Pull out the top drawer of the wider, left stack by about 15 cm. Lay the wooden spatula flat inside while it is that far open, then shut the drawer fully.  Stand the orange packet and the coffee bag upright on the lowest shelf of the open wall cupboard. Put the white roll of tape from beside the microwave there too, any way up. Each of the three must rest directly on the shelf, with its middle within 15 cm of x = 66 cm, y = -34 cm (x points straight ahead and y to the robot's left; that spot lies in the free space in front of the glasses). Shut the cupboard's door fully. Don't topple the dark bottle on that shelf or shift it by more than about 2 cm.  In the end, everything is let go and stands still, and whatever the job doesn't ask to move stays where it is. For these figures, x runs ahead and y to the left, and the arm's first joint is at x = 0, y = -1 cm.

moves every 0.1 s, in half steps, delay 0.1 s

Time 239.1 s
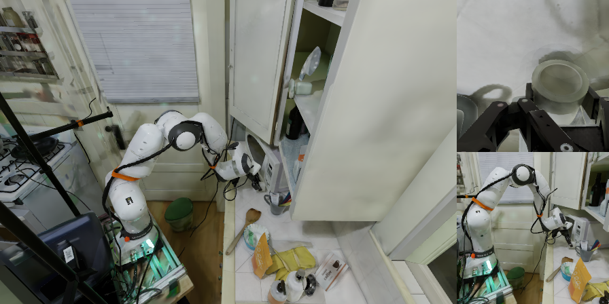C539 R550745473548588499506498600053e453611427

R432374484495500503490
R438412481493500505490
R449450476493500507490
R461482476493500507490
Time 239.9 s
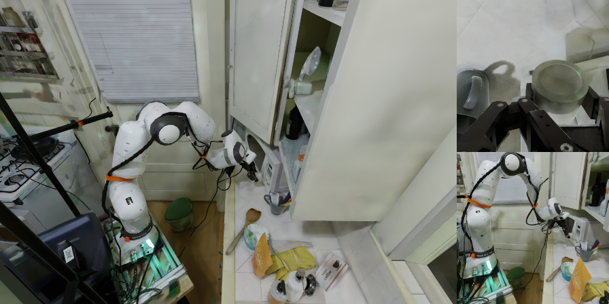C539 R543725473549587498507498600053e442598419

R491494493
R495492495
R499494496
hold
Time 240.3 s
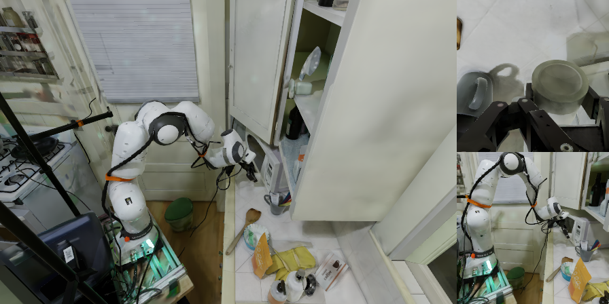C539 R542725472547588497506500600053e441597418

hold
R502504502
R502504502
R502502502
R502502502
R502502502
R502502502
R502502502
R497470493498498500490
R492436487496496501490
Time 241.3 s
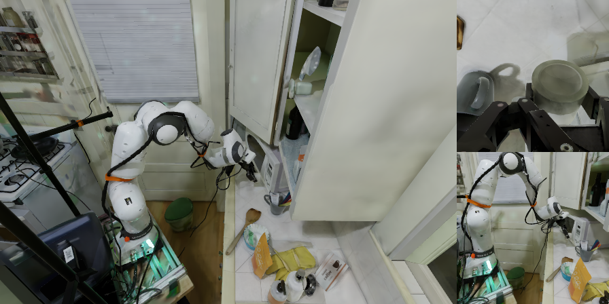C539 R541724472547588497506500600053e441597418

R487394476493494503490
R481362465492492503490
R478344456492490503490
R475340452492490503490
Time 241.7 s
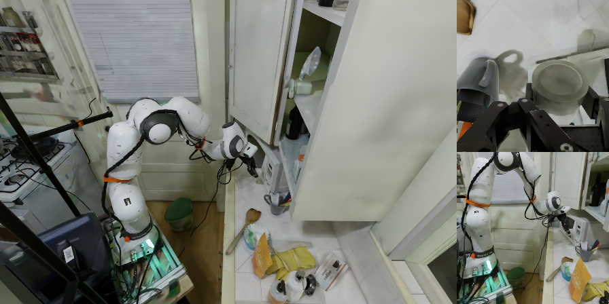C539 R542714471545589496504502600053e436593414

R477344450493488503490
R483348451496488501490
R493352452498488500490
R501356454500488500490
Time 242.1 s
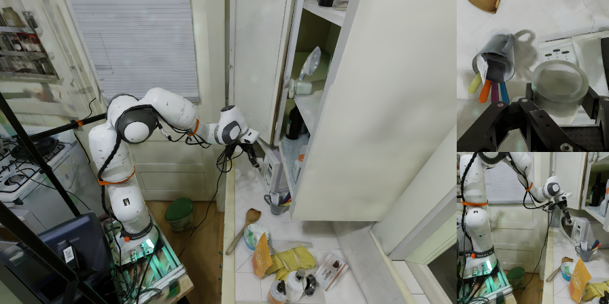C539 R540688464544590496498506600053e422585405

R513356455502486498490
R527354455505486497490
R547358456507486495490
R563364459509488493490
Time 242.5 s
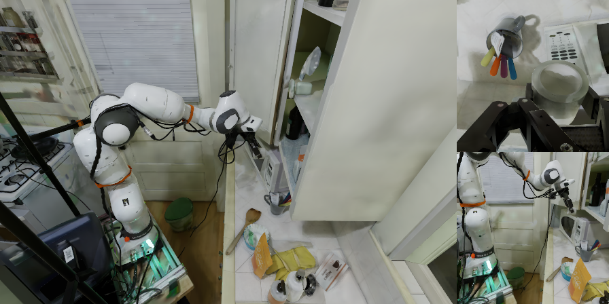C539 R541666458544590501491504599053e413583399

R582402467507490495490
R596436476505494497490
R597468486
R610494496
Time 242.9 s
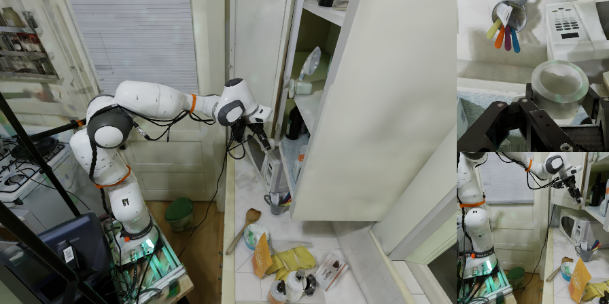C539 R549651453546588507485499599053e412582397

R619510501
R613514502
R609514502
R599510500
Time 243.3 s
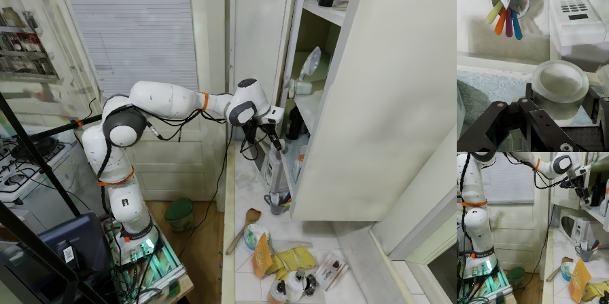C539 R559651452546588508485499599053e420584400

R589506501
R577502499
R567502498
R553500498
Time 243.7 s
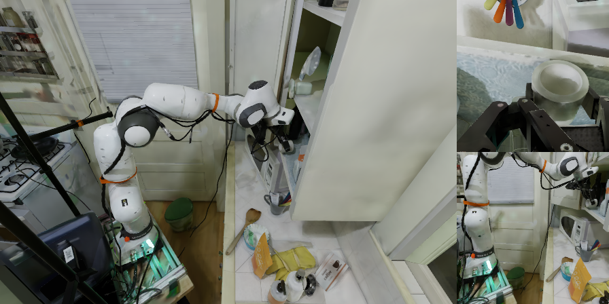C539 R570653453546589508485499599053e429587404

R545504496
R537508497
R535512495
R533516495
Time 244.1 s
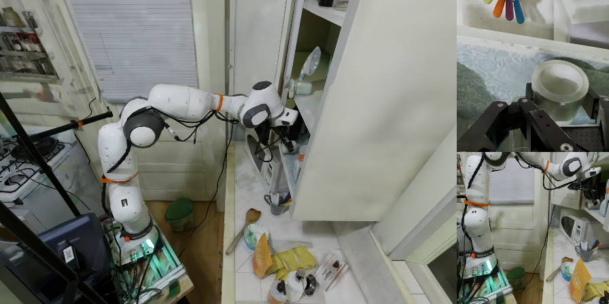C539 R573654453546589508485499599053e432589405

R535516495
R535512495
R533506497
R531502496
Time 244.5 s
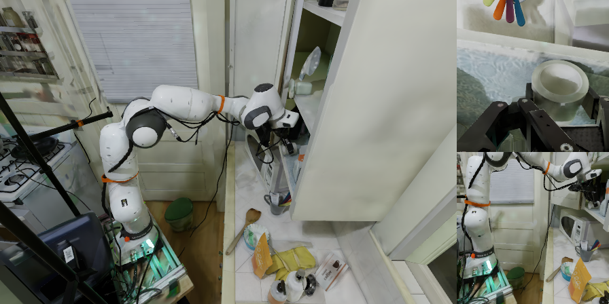C539 R574657453545589507485499599053e433589406

R531498496
R529498496
R529498496
R527500498
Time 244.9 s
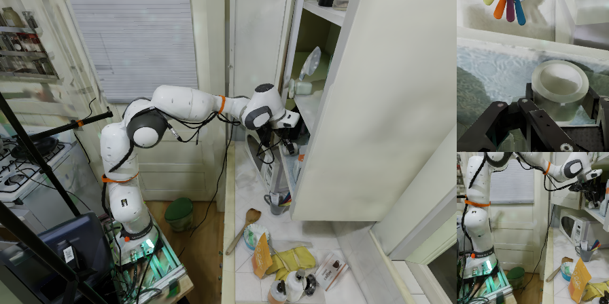C539 R575657452545589507485500599053e434590406

R520500501
R512500504
R503500505
R497498504
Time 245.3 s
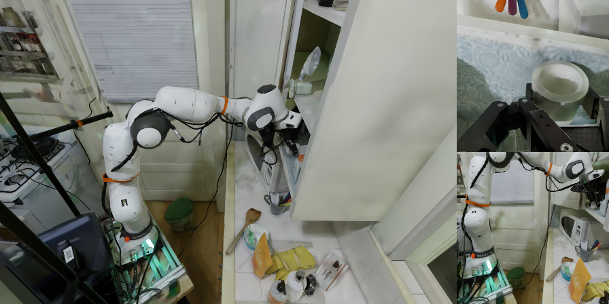C539 R578657452546588507486500599053e436591407

R496498501
R496498499
R496498499
R496500497
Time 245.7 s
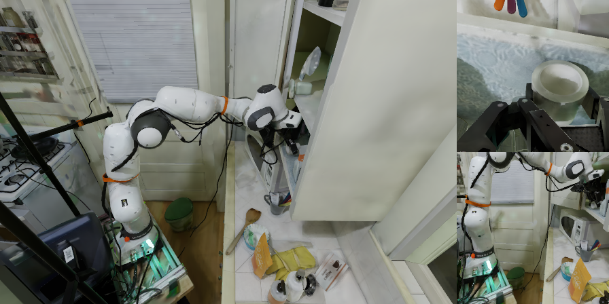C539 R578657452547588507485500599053e436591407

R496500499
R496500499
R496500499
R496500499
R496504497
R496508497
R496508497500500500515
R496508499500500500515
R496506499500500498515
R496506499500500500509
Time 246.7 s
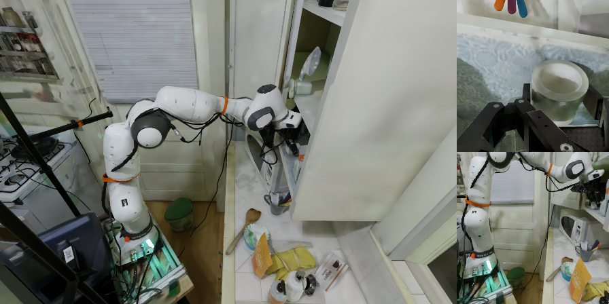C539 R578657452547588507485500599063e436591407

R494508497
R494508497
R494506497
R496504497
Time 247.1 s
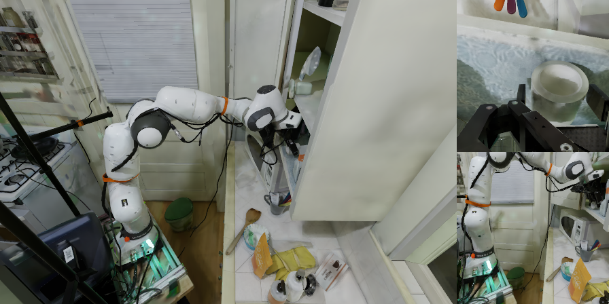C539 R578658452547588507485500599068e436591407

hold
hold
R498498500
R472482500
R445466500
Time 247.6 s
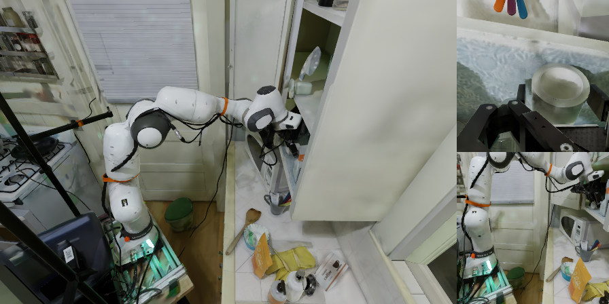C539 R578658452546588507485500599068e435590407

R435462501
R419456498
R410454495
R402454492
